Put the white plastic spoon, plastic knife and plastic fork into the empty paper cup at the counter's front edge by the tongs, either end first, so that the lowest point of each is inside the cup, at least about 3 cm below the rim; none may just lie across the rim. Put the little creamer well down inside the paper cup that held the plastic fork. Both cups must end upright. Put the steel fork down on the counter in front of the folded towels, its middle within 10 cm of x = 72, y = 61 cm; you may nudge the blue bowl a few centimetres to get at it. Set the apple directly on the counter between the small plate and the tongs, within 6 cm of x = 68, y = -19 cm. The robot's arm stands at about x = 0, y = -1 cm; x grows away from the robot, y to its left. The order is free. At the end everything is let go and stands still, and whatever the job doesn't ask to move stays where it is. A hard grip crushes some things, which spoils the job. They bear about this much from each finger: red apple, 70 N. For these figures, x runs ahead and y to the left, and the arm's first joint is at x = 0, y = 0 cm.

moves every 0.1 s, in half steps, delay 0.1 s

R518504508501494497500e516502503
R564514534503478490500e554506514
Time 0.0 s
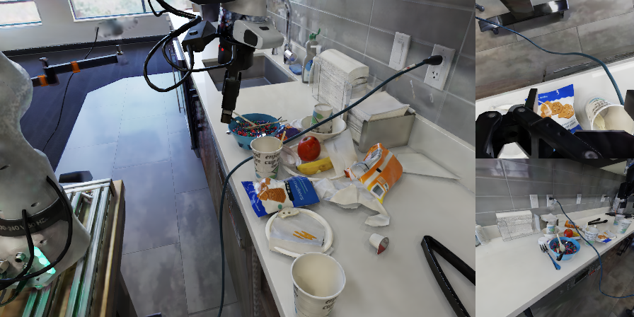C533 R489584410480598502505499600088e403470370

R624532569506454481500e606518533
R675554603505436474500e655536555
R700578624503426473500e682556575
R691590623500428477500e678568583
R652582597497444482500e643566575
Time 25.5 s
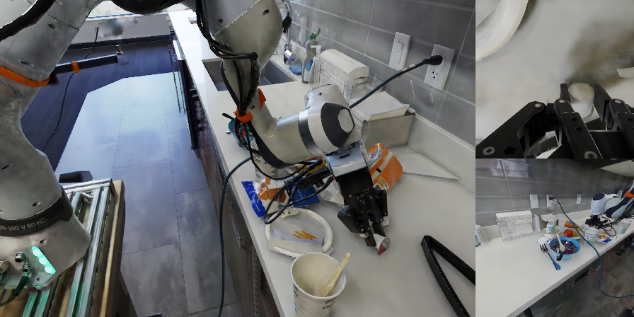C533 R569642366531582452584500554031e464510380

R496500501501500502470
R494500502501500502470
R494500502
R494500502
R494500502
R494500502
R494480502
R494460502
R493422505501498504490
R489388504502494506490
R475364507506484511490
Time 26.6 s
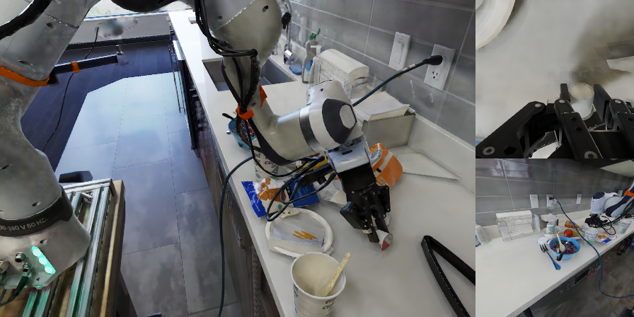C533 R571635368533582454582498557031e461505378

R460356508511476517490
R447364511515468522490
R439376514515464524490
R437390515517462523490
R439402519517462523490
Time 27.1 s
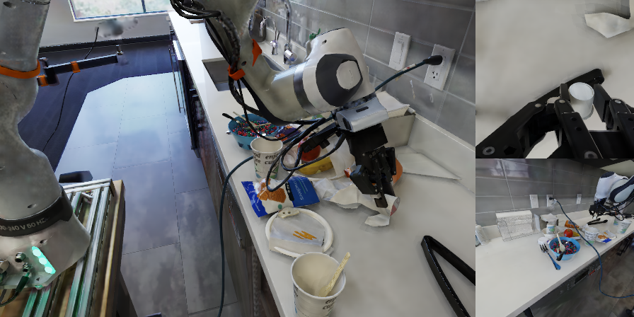C533 R568612371532590469570499572031e452493370

R446424516513468519490
R453440511510474515490
R460466507504484511490
R465482503502490510490
R468492501499494509490
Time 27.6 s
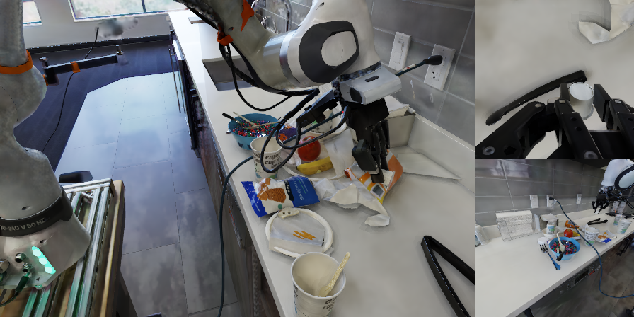C533 R565603373531593479560498580031e445486366

R472496500498496507490
R473494497498498507490
R477492496498500507490
R479492495
R486492497
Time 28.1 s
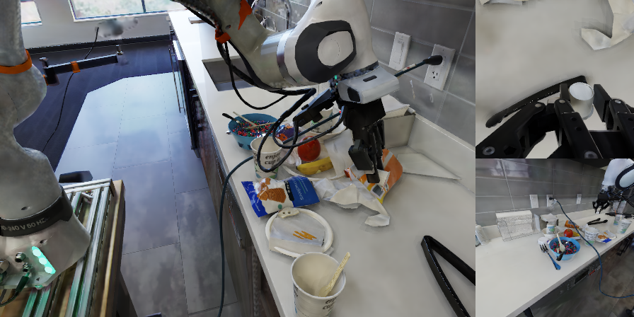C533 R563603373529593479560500580031e444485366

R491494499
R496498500
hold
hold
R502502499
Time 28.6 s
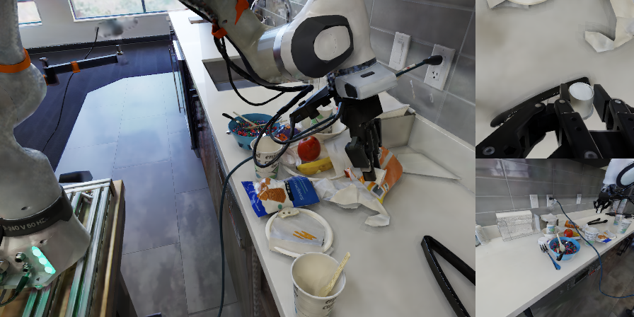C533 R561602373528594478560501580030e442484367

R504502500
R504502500
R504502500
R504502500
R504502500
R504502500
R504502500
R504502500
R504502500
R504502500
R504502500
R504502500
R494502519503496501490e498498505
R470504569505490507490e488492519
R428504638508478516490e472484540
R374506705512466527490e451474559
R320504744513456536490e429464567
R351494673508466527490e435466548
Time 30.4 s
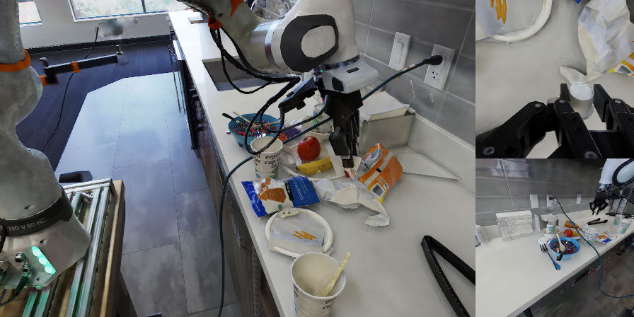C533 R550606400519598489548501588030e440483372

R332486657508464527490e423462540
R322486635510464526490e421462528
R318488624512464527490e421464523
R350488590508472521490e432470513
R404486540504482511490e449476502
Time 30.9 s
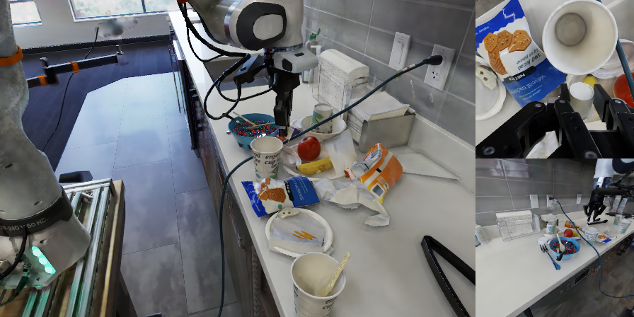C533 R519606434502600500526500596030e431480380

R452488499500492504490
R481490477
R488492474
R488492479
R487492483
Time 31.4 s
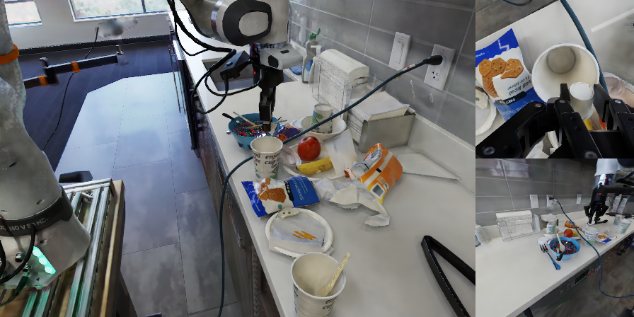C533 R515605435500600500523500597030e428478381

R489490487
R491492493
R494494496
R496498500
hold
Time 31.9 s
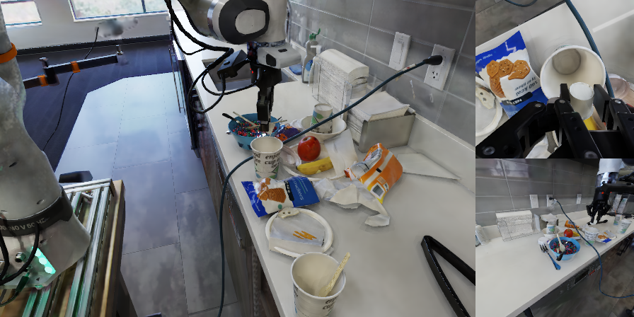C533 R513604433500600499523501597030e426477380

hold
R503502503
R505502502
R505502502
R503502503
R503502503
R503502503
R503502503
R503502503
R503502503
R503502503
R503502503
R503502503
R505502502
R505502502
R503500501
hold
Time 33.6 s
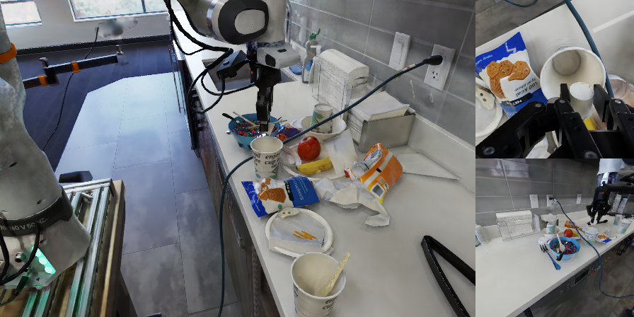C533 R513604433500600499523501597030e427477381

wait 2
R503528501e515508507
R504592500e549528522
R504652500e580550536
R501664497e585556539
R499624496e562544530
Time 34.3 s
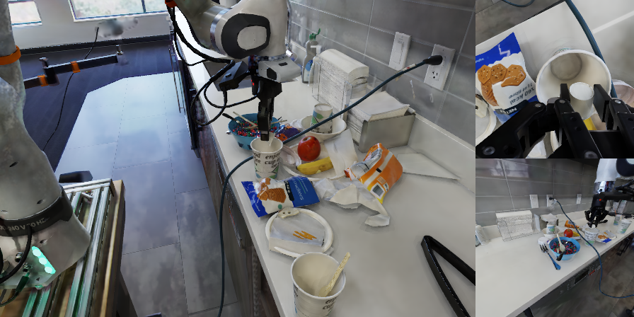C533 R513622434498600500523500597030e433481384

R500566496
R506516498
R506496500500498494490
R506496498500498494490
R503498497
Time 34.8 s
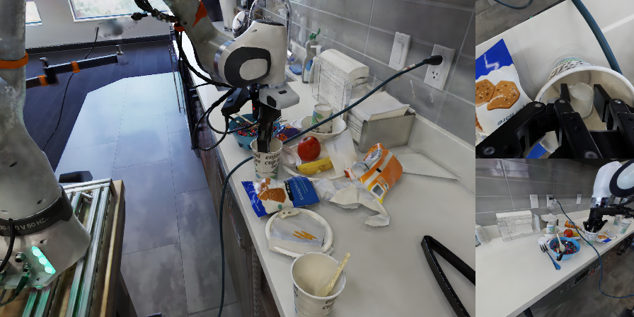C533 R513627434498600500524500597030e439485386

R503498497
R500498496
R500498496
R500498496
R498500494
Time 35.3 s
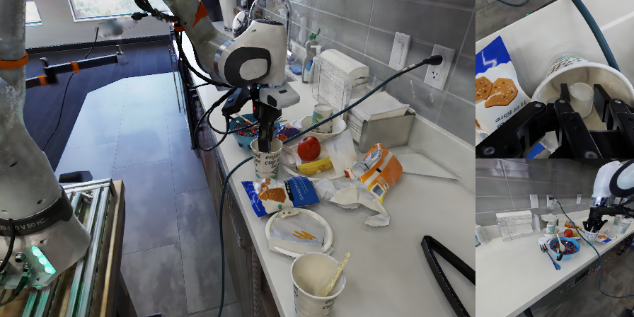C533 R514627434499600501523500597030e439485386

R495500493
R494498496
R495496498
R495496498
R497496499
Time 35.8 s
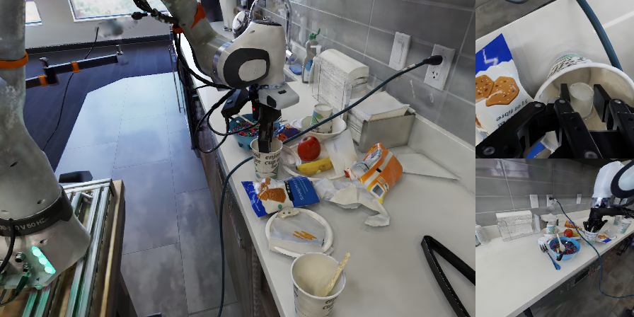C533 R513627433500600500522500598030e438485386

R497496499
hold
hold
R500498500500500500514
R500500500500500500509
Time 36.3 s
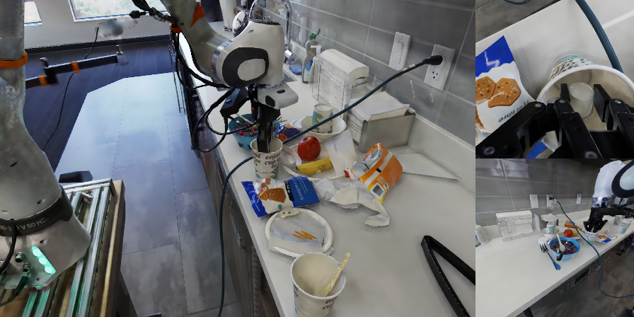C533 R513627433500600500523500597030e438485386

R500500500500500500509
hold
hold
hold
hold
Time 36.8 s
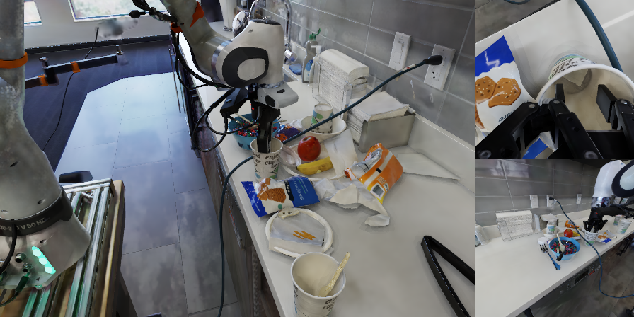C533 R513627433500600500523500597039e437484386

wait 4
R500482500
R500464500
R499428503498500501491
R495398504499500503491
R492378507499500503494
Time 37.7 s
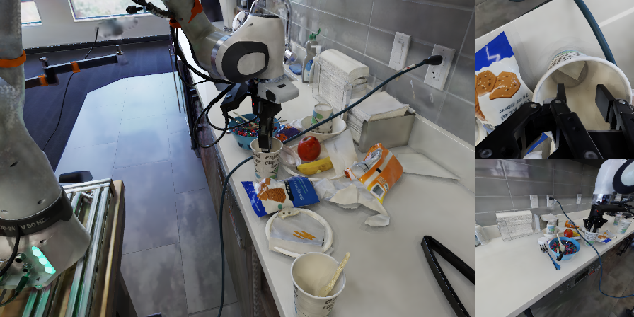C533 R514620433502600500523499597030e434482384

R490370512
R489392515
R487416518500502506500
R490454514500502506500
R492480514501502508500
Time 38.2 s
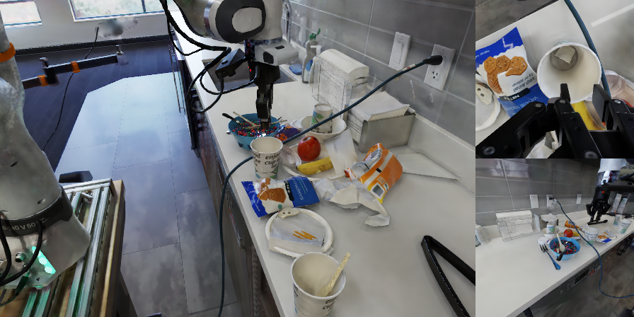C533 R513601434504600499523500597030e424476380

R495496510501500508500
R496500512501500508500
R498500511501500508500
R498500511501500508500
R500500513502500506500
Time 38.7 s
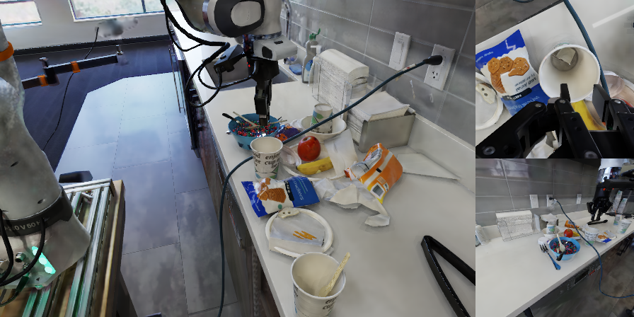C533 R512600434502600499523501597030e423476380

R504502511
R505504507
R503504503
R502504499
hold
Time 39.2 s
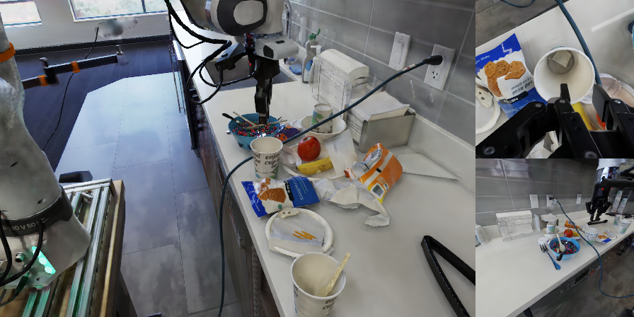C533 R513601436500600499524500597030e424476381

hold
R501498497
hold
hold
hold
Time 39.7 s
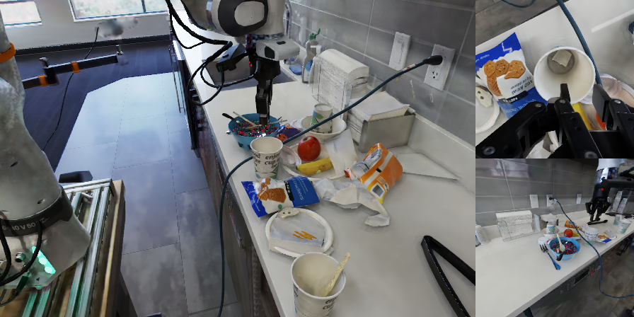C533 R513601436500600500523500597030e425477381

hold
R498500505e501500502
R496502523496500500500e506504511
R490508548490500497500e514512525
R487516580483502496500e521520544
R482524607475504490500e529530566
R478534630470504483500e530542585
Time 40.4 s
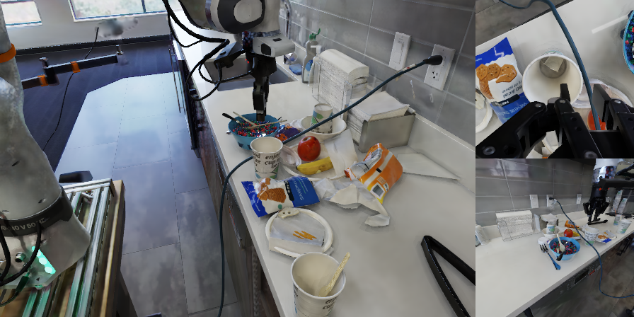C533 R510601445501600496521504598030e426479385

R477538645467506476500e527550601
R475540655467508470500e519558614
R472540660468508461500e510566622
R471538662472508455500e496570625
R468532659479508448500e484572623
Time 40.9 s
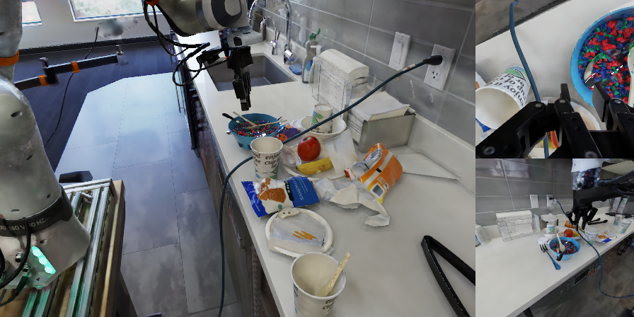C533 R500607474516596478523518596030e427486402

R468526653486508445500e471572616
R468520642490506446500e465568605
R470514625496504450500e462562591
R478508602498504456500e465554573
R492504571500504466500e475540552
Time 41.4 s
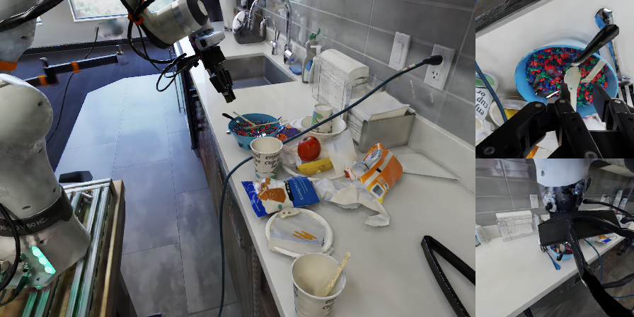C533 R489611499541587472529516594030e423496418

R507500542502504476500e485528533
R518498521502502482500
R521498509501502487500
R517498506500502489500
R512500508500502489500
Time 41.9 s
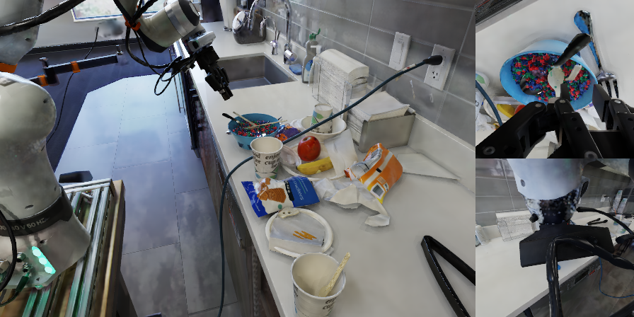C533 R489611504546584472531514594030e421499422

R508500510500500489500
R505502507501500491500
R500502506
hold
hold
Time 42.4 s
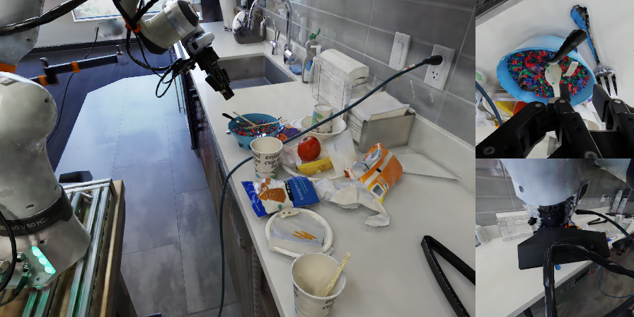C533 R489611505549582472532513594030e420500423

hold
hold
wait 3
R503518497
R508536493
R515558488501498502500
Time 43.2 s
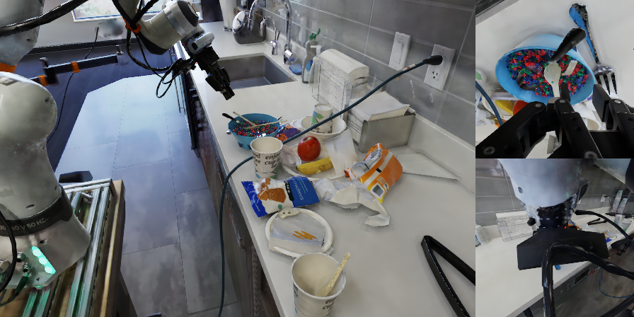C533 R490612504550582472532513594030e420501424

R522574485
R524572485
R524564485
R519546487
R515532490
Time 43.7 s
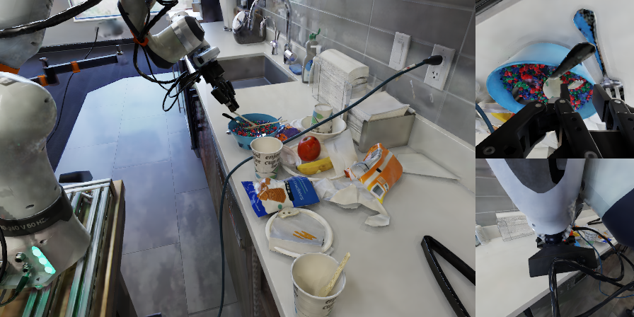C533 R494624501550582471532514594030e423505426

R511520494
R507516497
R504512499
R502510499
R500508500
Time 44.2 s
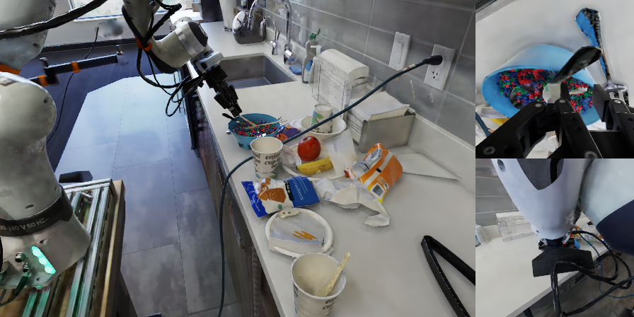C533 R496626501550582471532514594030e424506427

R500506500
R499506498
R499504496
R497502497500498500470
R497500497500498500470
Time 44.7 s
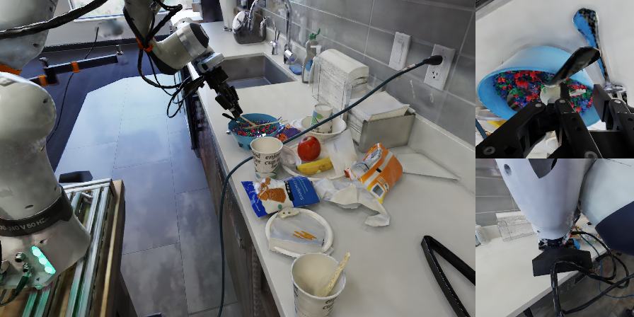C533 R496627501550582473531512594027e424507427

R495498498500498500474
R495498498500500500484
R497496497500500500492
R497496497500500500492
R497496497501500502492
R497496497
R497496499
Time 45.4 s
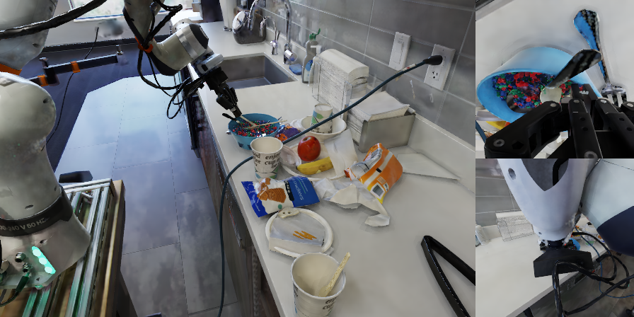C533 R496627501550582473531512594008e424506426

hold
hold
R483490506
R466482513
R449470519
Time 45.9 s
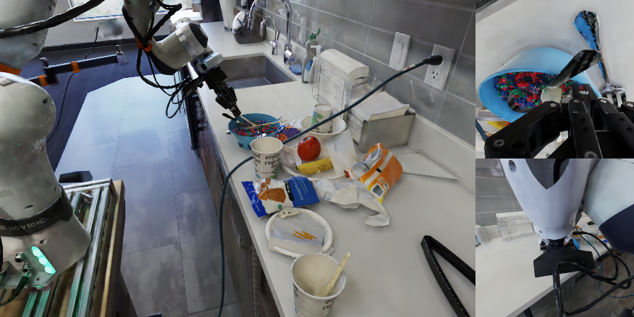C533 R494626502550583474530512595008e423505426

R437464521
R432456519
R432450517
R443426502496504500492
R456402485496504500492
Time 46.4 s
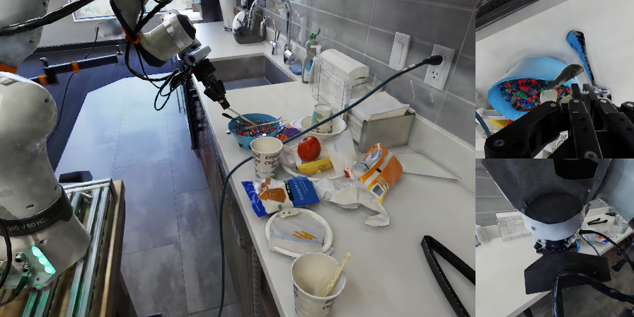C533 R484619507550583476529511595008e420500423

R468374465496504500492
R473354450494504502492
R474348441494504502492
R471348440493502505492
R472378448493500505492
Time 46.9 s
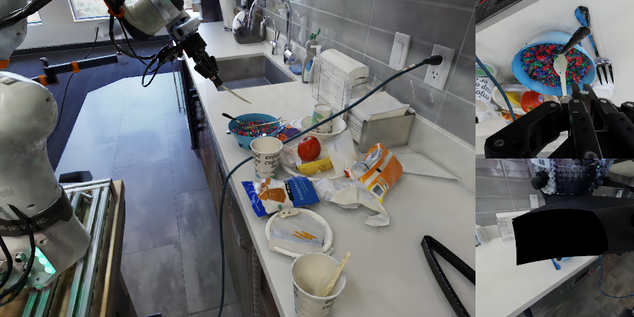C533 R481593502551582475532509594008e415490414

R475406456493498505492
R480450469494498507492
R483480478492498507492
R487498488492500507492
R491504493491500505492
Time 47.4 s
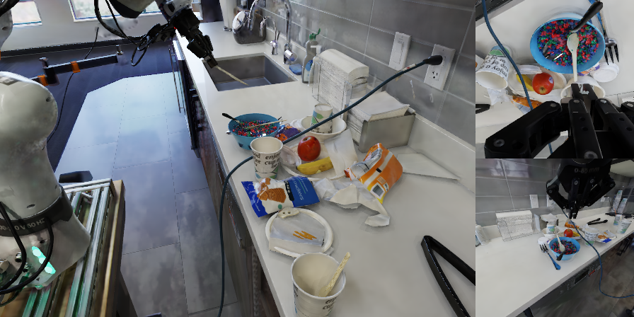C533 R479581497552582475531509595008e411482406

R492502495493500505492
R492500496493500505492
R494500500495500504492
R497498503
R500496506
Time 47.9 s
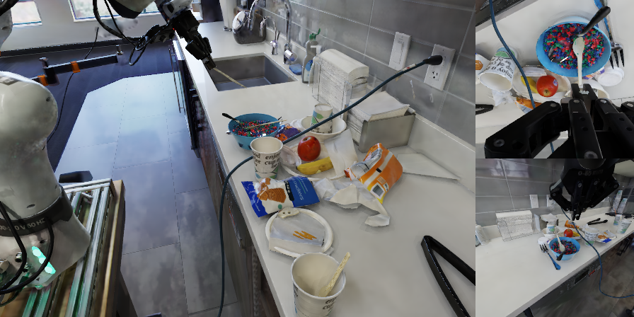C533 R477582495550582473531512594008e411482406

R505496507
R505498507
R505502507
R504504505
R503506503
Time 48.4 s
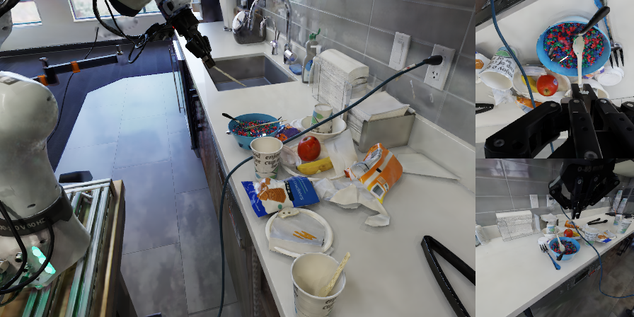C533 R477581496550582473531512594008e411482406

R501504502
hold
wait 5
R504498494498500501492e501500497
R517498483497500503492e504498494
R536498465494502507492e511496489
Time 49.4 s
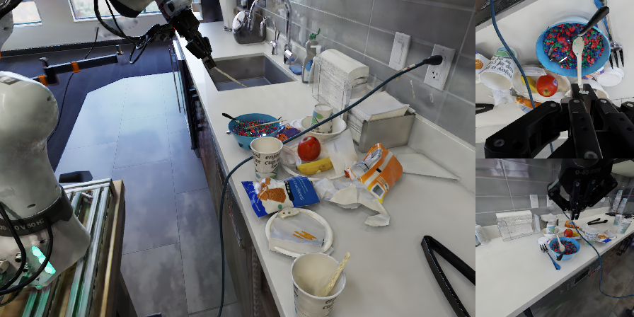C533 R478581496550582472531513594008e412483406

R558496444493502511492e518494480
R579494419491504516492e526490471
R595492394490504519492e531486463
R604488372488506524492e531482452
R606486349489506528492e530480444
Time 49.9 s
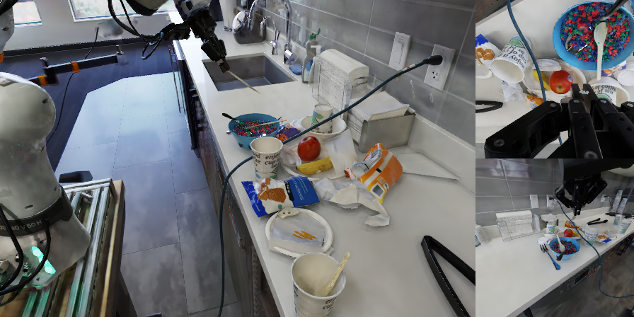C533 R493581482541584465533523592008e416482403

R603486329490504531492e529476436
R598488312494504534492e525474429
R587488294494504536492e520472422
R576488281500504539492e514472418
R562488272504504539492e508472414
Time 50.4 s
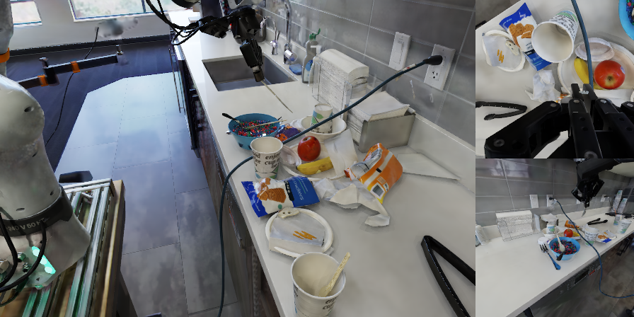C533 R516579447520588458531536588008e423480393

R547488267508502540492e501472412
R531488264512502538492e493472413
R515486266516500537492e485472414
R500486272521500533492e476474419
R486486279524500530492e469474422
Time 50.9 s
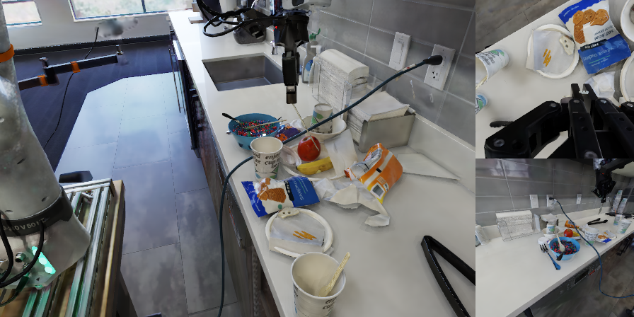C533 R527577402495593464524537590008e426477379

R470486289527500526492e463476429
R458488302529498521492e458478433
R450488316532498516492e452478441
R443488329532498511492e448480447
R436486347531498508492e447482456
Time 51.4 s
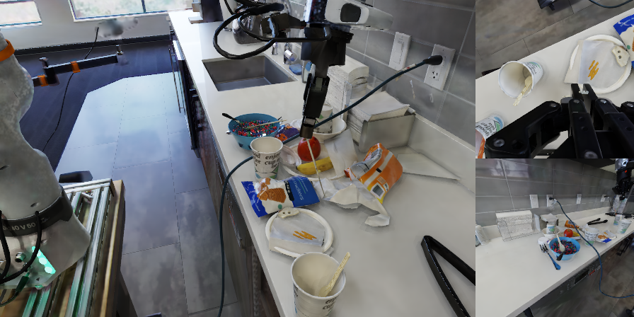C533 R523575359479596484519520596008e422474367

R434486363527498505492e447484462
R434488382526498501492e448486470
R439490399523498498492e450488476
R443492417520500497492e454488481
R447494432516500496492e458490486
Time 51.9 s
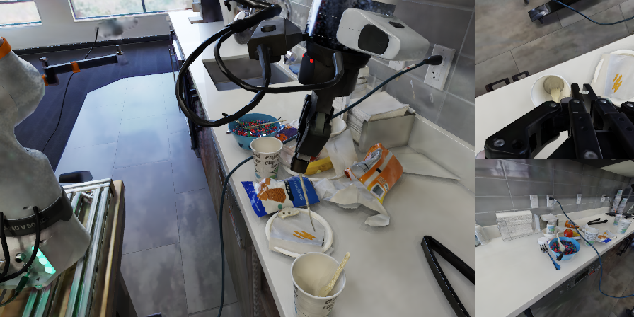C533 R515572338478597498518506598008e418472361

R454496451512500498492e464492490
R464498471507500497492e470492494
R474500486e474494499
R479500495
R482500498
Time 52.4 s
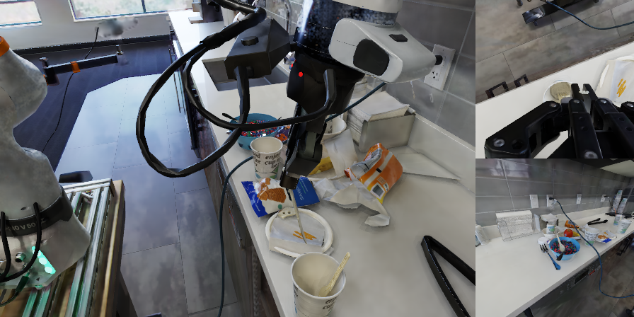C533 R511572332478598504517500599008e415472359

R482500498
R482500498
R482500498
R486500497
R490500497
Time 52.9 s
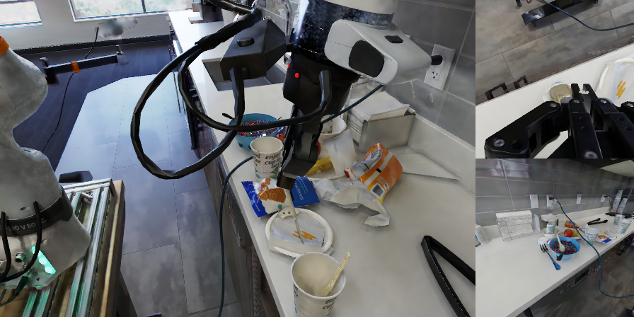C533 R510572332478598504517500598008e414472359

R497502497
R501502497
R506504498
R507504497
R507504497
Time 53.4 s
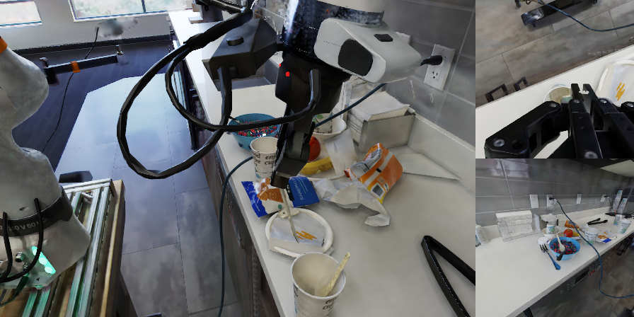C533 R509571332479598504518499598008e412471359

R505502496
R503502497
R503502497
R503502497
R503502497
R501502497
R501502497
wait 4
